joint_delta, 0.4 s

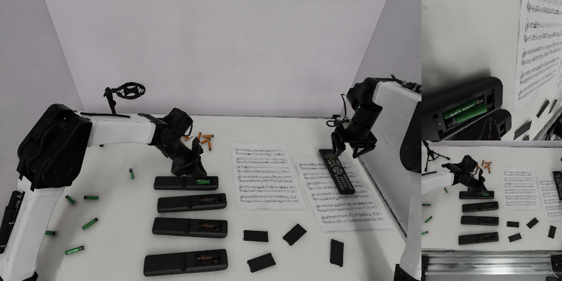R joints -4 127 112 -73 0 -6, 439 -427 94, 4 0 -100, -5 100 0, 62. L joints -36 128 96 -31 29 -43, 376 26 58, 3 -61 -79, -2 -79 61, 0. Camera -176 7 670, 76 0 -65, 1 -100 2

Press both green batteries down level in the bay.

R500500500500500500499 L500526506509510493500
